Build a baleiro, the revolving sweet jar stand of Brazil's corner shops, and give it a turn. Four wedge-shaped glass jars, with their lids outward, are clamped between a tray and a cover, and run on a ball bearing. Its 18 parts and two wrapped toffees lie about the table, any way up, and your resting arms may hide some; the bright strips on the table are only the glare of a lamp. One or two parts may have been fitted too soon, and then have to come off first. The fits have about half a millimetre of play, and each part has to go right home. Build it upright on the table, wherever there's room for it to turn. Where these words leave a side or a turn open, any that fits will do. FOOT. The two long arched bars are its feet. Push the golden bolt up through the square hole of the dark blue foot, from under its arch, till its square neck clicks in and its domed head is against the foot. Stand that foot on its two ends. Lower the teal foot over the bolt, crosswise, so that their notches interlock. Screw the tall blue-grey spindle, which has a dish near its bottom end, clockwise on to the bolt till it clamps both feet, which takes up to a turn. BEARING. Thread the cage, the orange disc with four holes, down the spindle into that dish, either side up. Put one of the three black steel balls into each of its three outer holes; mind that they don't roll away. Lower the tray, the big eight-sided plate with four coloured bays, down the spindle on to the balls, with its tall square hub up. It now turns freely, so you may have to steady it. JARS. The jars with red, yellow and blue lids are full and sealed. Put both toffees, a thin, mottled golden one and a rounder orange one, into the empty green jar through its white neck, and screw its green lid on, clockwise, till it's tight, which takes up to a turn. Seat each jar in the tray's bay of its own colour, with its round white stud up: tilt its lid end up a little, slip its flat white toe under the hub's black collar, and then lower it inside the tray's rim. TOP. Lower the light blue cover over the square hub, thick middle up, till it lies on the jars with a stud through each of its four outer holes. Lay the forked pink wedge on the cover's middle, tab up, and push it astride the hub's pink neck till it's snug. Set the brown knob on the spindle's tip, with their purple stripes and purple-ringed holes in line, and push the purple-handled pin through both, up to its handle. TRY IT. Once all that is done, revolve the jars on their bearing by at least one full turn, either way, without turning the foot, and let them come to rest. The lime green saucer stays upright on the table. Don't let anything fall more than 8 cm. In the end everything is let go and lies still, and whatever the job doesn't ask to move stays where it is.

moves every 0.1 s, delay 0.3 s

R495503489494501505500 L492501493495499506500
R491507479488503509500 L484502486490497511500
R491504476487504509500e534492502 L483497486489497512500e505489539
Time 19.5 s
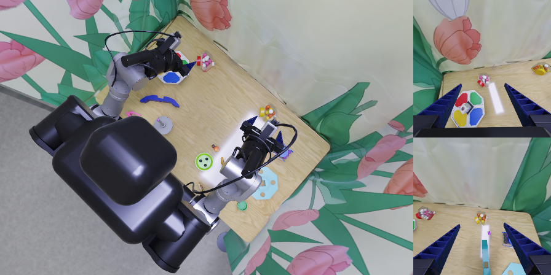C583 R562749296545556570584502445104e500747211 L483751368564556552563501422104e402748300

R490504475487504510500e542488495 L483497485489497512500e503486543
R490505475486502509500 L483498485489498513500
R490505476486502509500 L484499483488498513500
R491509471484503509500 L476503486489497516500e462428578
R491508472484503509500e551446481 L477502487490497516500e484437552
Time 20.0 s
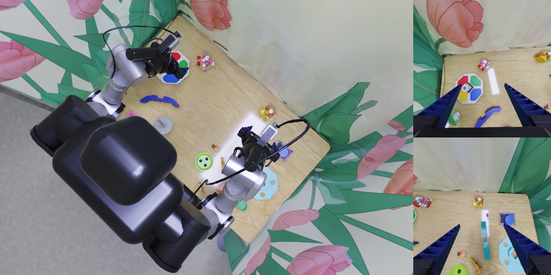C583 R555754283534579551579506439104e519737207 L474752359546580538568496426104e401736320

R492507476486502509500e536456490 L482501487490498513500
R495505480489502507500 L486501490492498510500
R495504484491502505500 L489501492493498508500e501473515
R497502491495501503500e511481497 L493500496496499505500e498477511
R499502493496501503500 L495500498497499504500
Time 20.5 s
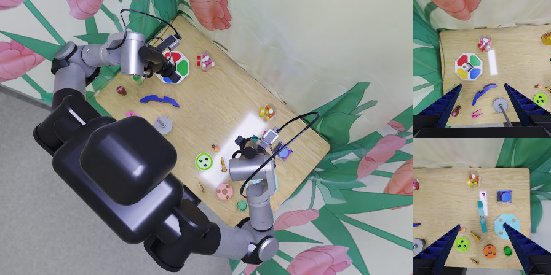C583 R550757272522593530576503435104e542718197 L465753352526593525571498430104e392715343

R498503492495502503500 L494501495496499504500
R497502492495502503500e508483498 L494501495496499504500e500484507
R496502494497501503500e510478495 L496500496497499504500e498479508
R500501493497500501500 L496500499498499503500
R498502494497500502500 L496500497498499503500
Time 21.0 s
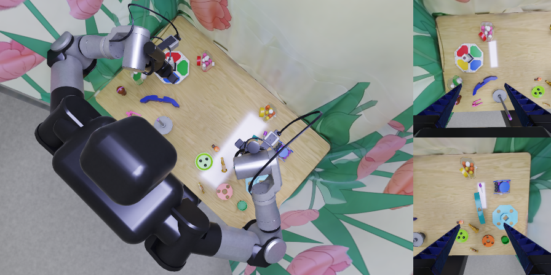C583 R548758267516596521574502433104e546712197 L462754349518597517572499431104e392707347

R498502494497501502500 L495501497498499503500e499484505
R498502494497501502500e508479497 L496501497497499503500e498480506
R499501497e508480497 L497500500
R503500498
hold
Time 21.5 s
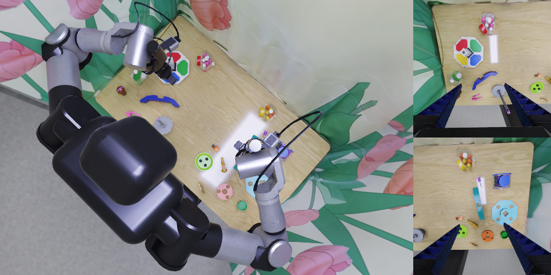C583 R546759264513598517573502432104e549706196 L460754347512598513573500432104e392700350

hold
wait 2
R489505509501494500460 L503502502497504497460
R477510518502488500460 L506504505493508495460
R475510518503487501460 L504504507493507495463e486488499
R476510518503487500474e504494509 L505504507493507495482e487487500
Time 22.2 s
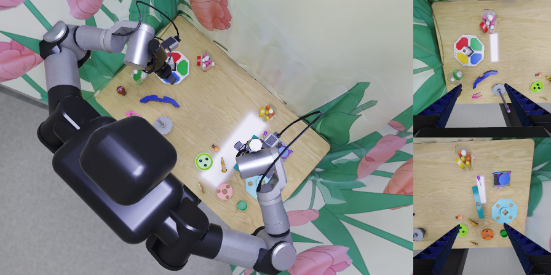C583 R546760265513598516575501433091e550703196 L460754347514598511572498430091e390697350

R474511520503486500487e505493512 L505505507492508495493
R477510516502488500500 L504505506492507495500
R476510517503488500500 L504504507493507495500
R473511520504486500500 L506504507492508495500
R475510517503487500500e499504515 L506504506492507495500
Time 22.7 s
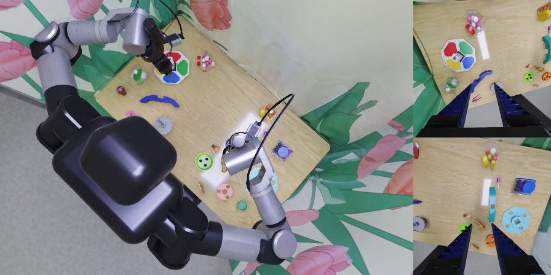C583 R533765275508597524588505453048e551704203 L463756350524597494559481422054e386695350

R476510517503487500500e499503516 L506504506492507495500
R474511520503486500500 L506504507492508494500
R476510518502488501500 L505504506493506495500
R477510518502488500500 L505503507493507495500
R475511520503487500500 L507503506491509494500
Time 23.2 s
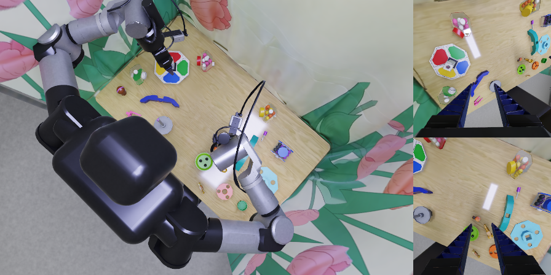C583 R519771286500595531597507478048e549709211 L466758353531592475542463417054e388699349

R475510517503488500500 L506503506492507496500
R477510517503488500500 L505504506492507496500
R474512519503486500500 L506504506492509494500
R477511517502488500500 L505504506493507495500e520498503
R477510517502488500500 L503502503496503498500e510493503
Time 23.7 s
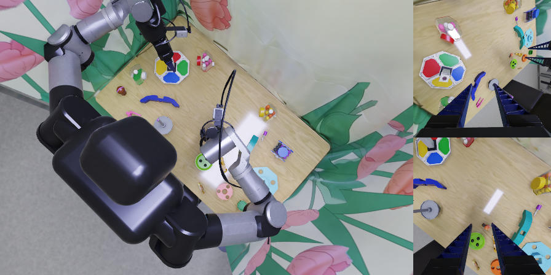C583 R509776294494593535600507498048e546714219 L469759355534585459527450418054e394702350

R475511520503487500500 L500501502
R477510517503488500500
R478510517503488500500
R475511520503487500500e486511516
R477511517502489500500e486511514
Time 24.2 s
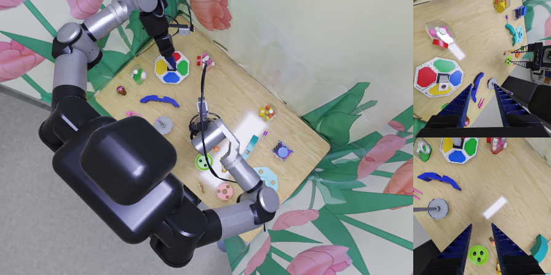C583 R495782304485591538597506524048e541719228 L470760357534580452520443420054e400701351

R477511517502489501500 Le499493502
R475512519503487500500 Le498492502
R477510517503488500500
R478511517503488500500
R477511518503488500500
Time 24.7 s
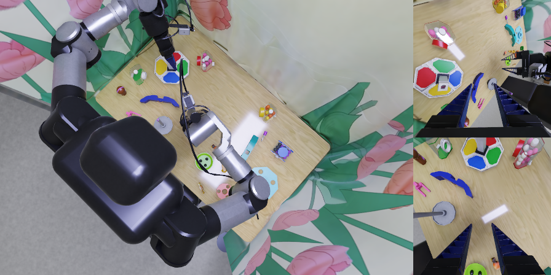C583 R482787314476589538589505546048e535722236 L470760357534581452520444420054e400700351

R478510516502489500500
R488506509501494500500
R492507508500496500500
R490508508501495500500
R489508508501496500500 Le499493502
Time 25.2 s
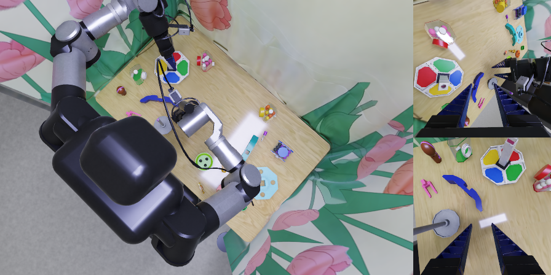C583 R473792321469588537579502561048e529723243 L470760356534580452520443420054e399699351

R492507506500497500500 Le499493502
R494505506500497500500
R495504504
R495504503501498500500
R495503503
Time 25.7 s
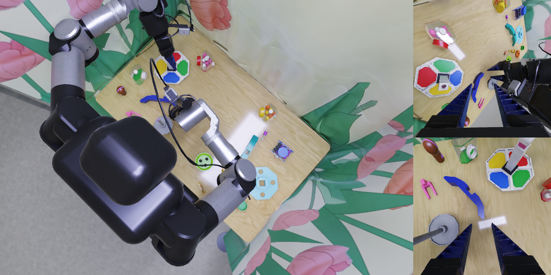C583 R469795325467587536575502566048e526724246 L470760357534581452520444420054e399698352

R496503503500498500500
R495503503
R496503503
R497501502
R499500501
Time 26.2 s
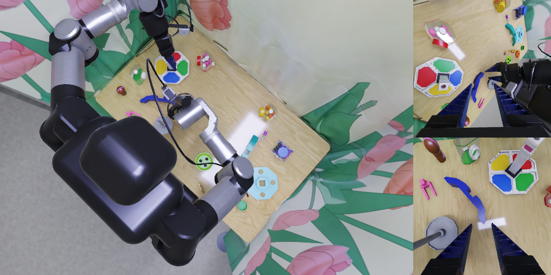C583 R467796326466587535573502568048e524724248 L470760356534580452520443420054e399698352

hold
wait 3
R497509503501499500500
R495516506
R495516504
R496512504
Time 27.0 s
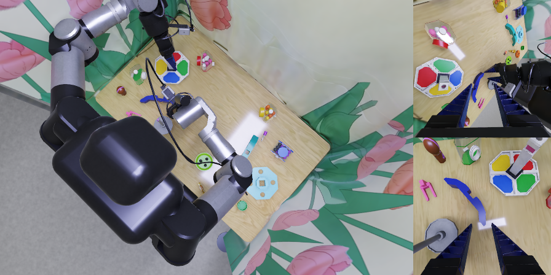C583 R466799328465587536573501569048e522724249 L470760356534580452520443420054e399698352

R496511503
R497510503
R498507501e499496505
R498505501e501495505
R500505502
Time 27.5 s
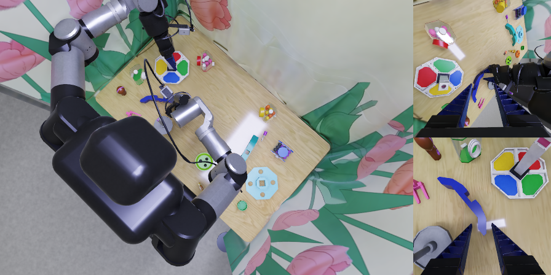C583 R463804330465587536573501569048e519726251 L470760356534580452520443420054e399698352

R499506502
R498505502
R498506501
R498504501
R499502500e501496503
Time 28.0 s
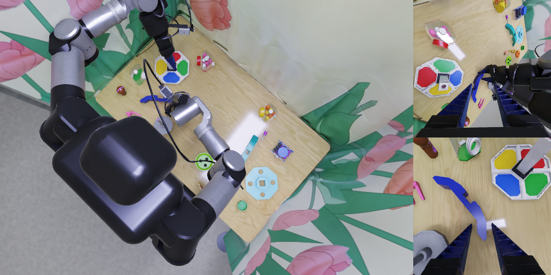C583 R463807331465587536573501569048e517725253 L470760356534580452520443420054e399698352

Re503496503
hold
hold
hold
hold
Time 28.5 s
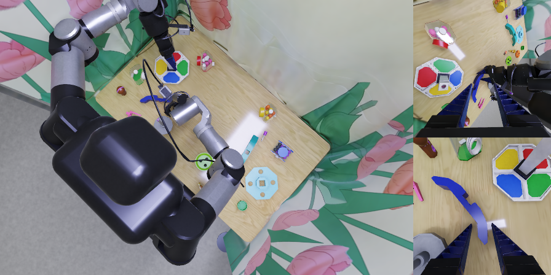C583 R462807331465587535572501569048e517724254 L470760356534580452520443420054e399698352

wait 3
R500500500500500500460
R500500500500500500460
R500500500500500500466
R500500500500500500481
R500500500500500500481
R500500500500500500481
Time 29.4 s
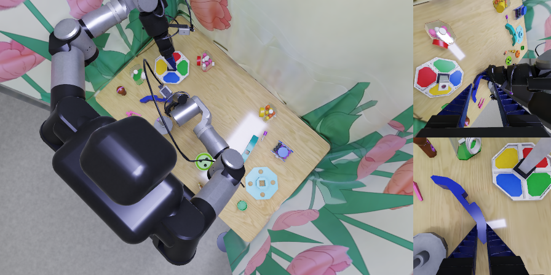C583 R462807331465587535573501569020e518724254 L470760356534580452520443420054e399698352

R500485500
R500470499
R498476502
R504477499507500501490
R512472495512501501490
R515472491516500501490
